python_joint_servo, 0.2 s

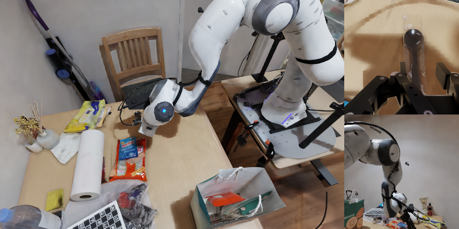R joints -16 43 12 -104 -76 137 -51, 657 -164 62, 19 -61 -77, -96 -29 0, 46. Camera 674 429 788, -17 -61 -77, -96 27 0
arm.servo_j([-0.277, 0.749, 0.201, -1.813, -1.334, 2.383, -0.897])
arm.gripper.move(0.046)

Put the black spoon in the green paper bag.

arm.servo_j([-0.264, 0.764, 0.191, -1.811, -1.362, 2.405, -0.881])
